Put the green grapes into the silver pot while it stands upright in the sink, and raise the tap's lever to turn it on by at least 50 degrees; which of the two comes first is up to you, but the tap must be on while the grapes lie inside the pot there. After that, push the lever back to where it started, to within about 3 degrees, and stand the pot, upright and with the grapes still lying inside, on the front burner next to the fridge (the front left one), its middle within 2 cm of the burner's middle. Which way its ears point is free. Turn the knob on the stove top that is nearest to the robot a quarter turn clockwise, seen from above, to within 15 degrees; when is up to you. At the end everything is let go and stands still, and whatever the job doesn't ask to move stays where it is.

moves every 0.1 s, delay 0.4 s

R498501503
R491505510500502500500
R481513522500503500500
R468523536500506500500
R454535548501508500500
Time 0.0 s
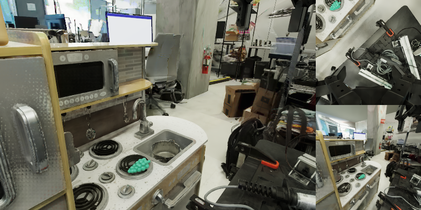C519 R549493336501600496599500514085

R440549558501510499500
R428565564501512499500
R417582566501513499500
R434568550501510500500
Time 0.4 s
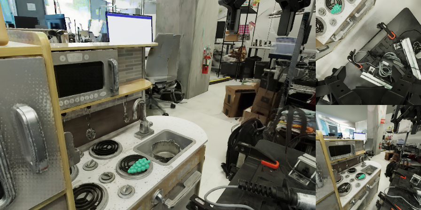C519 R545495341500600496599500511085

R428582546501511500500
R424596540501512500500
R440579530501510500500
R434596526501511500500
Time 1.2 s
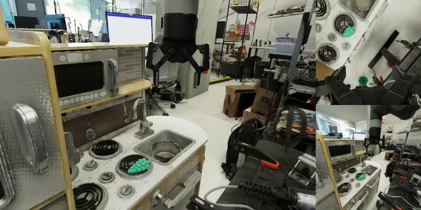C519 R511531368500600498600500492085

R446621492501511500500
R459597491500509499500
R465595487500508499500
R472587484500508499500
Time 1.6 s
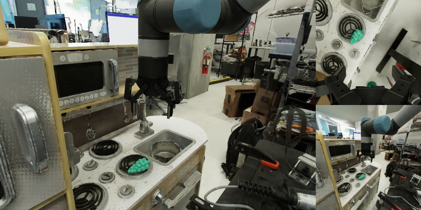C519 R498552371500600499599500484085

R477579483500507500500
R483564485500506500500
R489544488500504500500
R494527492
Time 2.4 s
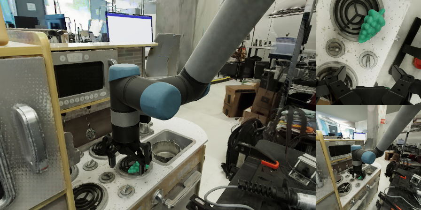C519 R482592367500600500596500471085

R501501498
R501500499
hold
hold
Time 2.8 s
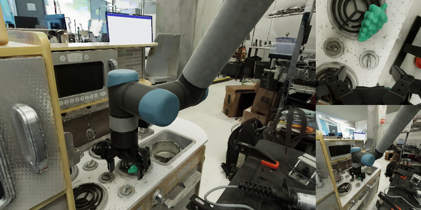C519 R481595366500600500595500470085

R501504499500501500460
R501508498500502500460
R501512498500503500460
R501516497500503500490
R501517497500503500460
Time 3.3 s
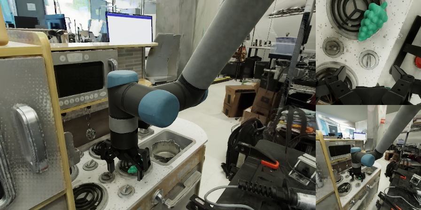C519 R481595366500600500595500470085

R501518498500502500467
R501517498500501500480
R501516499500501500481
R500513499500500500492
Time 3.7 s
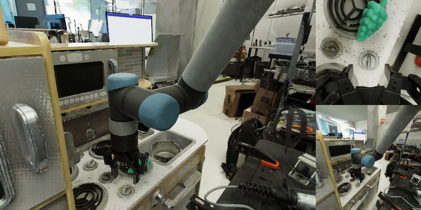C519 R481598365500600500595500468052

R500510500
R500507500500500500494
R500505500500500500494
R499503500500500500486
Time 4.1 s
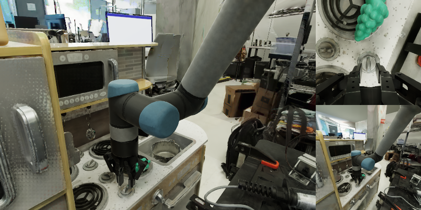C519 R482601365500600500594500467027

R499502501500500500486
R499501501500500500491
R499501501500500500492
R499500501500513500500
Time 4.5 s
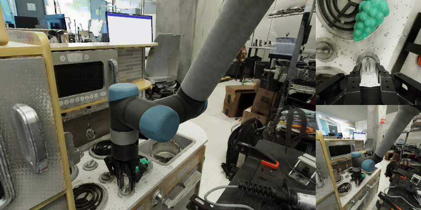C519 R482603365500600500594500467024

R500500500500526500500
R500500500500546500500
R500500500500562500500
R501500500500575500500
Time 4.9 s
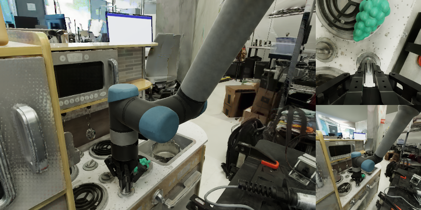C519 R481604365500600500594500466013

R501500500500584500500
R501500500500587500500
R501500500500588500500
R501500500500581500500
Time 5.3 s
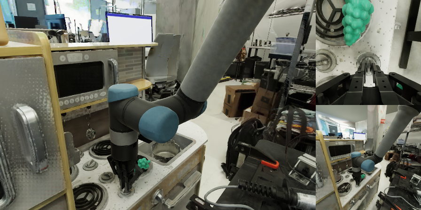C519 R481604365500600500574500432012

R501500499500574500500
R501500499499558500500
R501500499499543500500
R501500499499526500500
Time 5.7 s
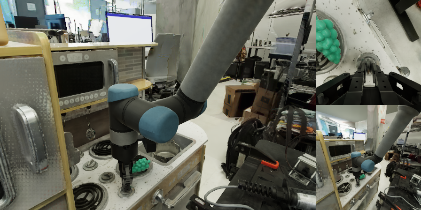C519 R481604365500600500521500402012

R501500499499515500500
R501500499500508499514
R501500499500504499514
R501500499500502499514
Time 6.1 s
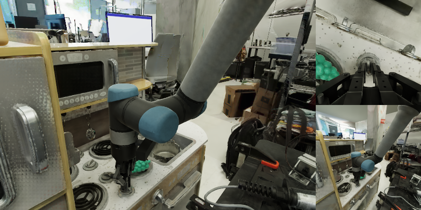C519 R481604365500600500470500405012

R501500499500501500514
R501496499
R501491499
R501485499500500500510
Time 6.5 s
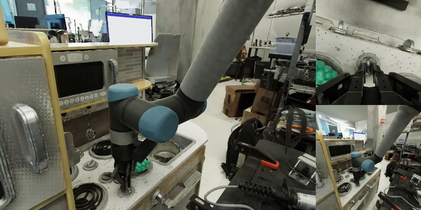C519 R481604365500600500461500408018

R501480500500500500510
R500476500500499500540
R500474500500499500540
R500474500500499500534
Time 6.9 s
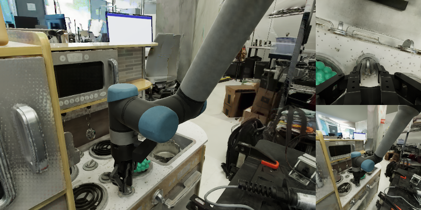C519 R481603365500600500460500408026

R500474500500499500532
R501480500500500500520
R501485500500500500506
R501490500
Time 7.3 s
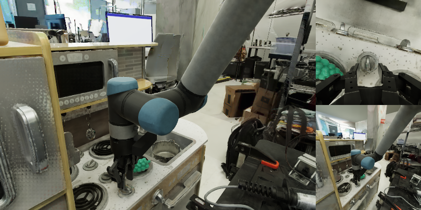C519 R481599365500600500460500408042

R501494500
R500496500
R500497500
R500497500
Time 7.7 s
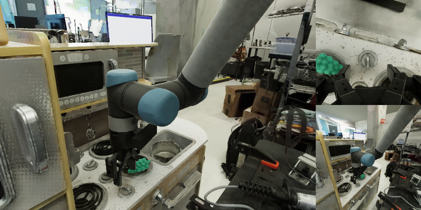C519 R481594365500600500460500408068

R500498500
hold
hold
hold
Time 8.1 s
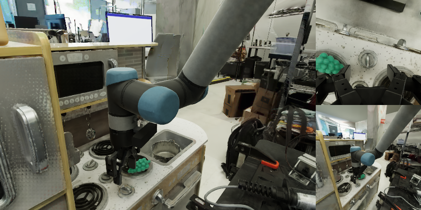C519 R481593365500600500460500408068

hold
R501501501500499500500
R501501503500496500500
R503500507500491500500
R505500512500485500500
R506500517500480500500
R508500521500474500500
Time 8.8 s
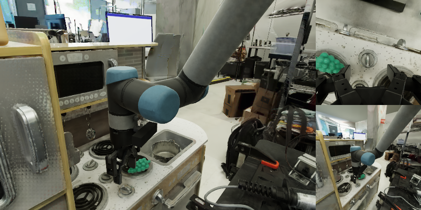C519 R481593365500600500460500408068

R509500525500470500500
R511500528500466500500
R512501530500464500500
R513501532500462500500
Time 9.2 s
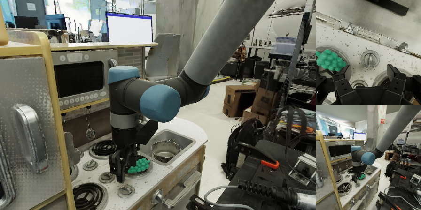C519 R483593368500600500473500404068

R514501532500461500500
R514501532500461500500
R514501531500462500500
R514502529500464500500
